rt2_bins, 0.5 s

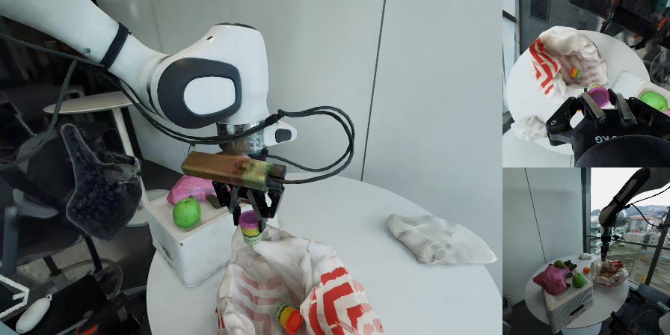R 457 -77 280, -3 2 -100, -35 94 3, 52. Camera 196 -383 596, 61 67 -43, 71 -70 -8

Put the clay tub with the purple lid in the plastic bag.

0 120 91 91 128 128 84 222
